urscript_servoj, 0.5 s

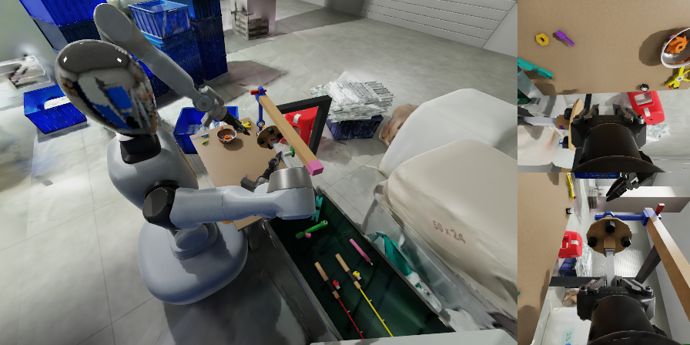R joints -132 -58 51 125 29 -27 70, 506 -24 618, 81 59 1, -1 0 100, 18. L joints 73 69 -32 -136 16 2 12, 446 204 617, 64 -7 -77, 9 100 -2, 32. Camera 75 -585 1304, 32 57 -76, 87 -49 0
servoj([-2.3121, -1.0133, 0.8824, 2.1763, 0.5074, -0.4747, 1.2222]) # right
rq_move(210) # right
servoj([1.2818, 1.2067, -0.5645, -2.3794, 0.2840, 0.0276, 0.2122]) # left
rq_move(174) # left

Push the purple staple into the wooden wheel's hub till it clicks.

rq_move(255) # right
servoj([1.3134, 1.2205, -0.5491, -2.3925, 0.4599, 0.0123, 0.1437]) # left
rq_move(176) # left
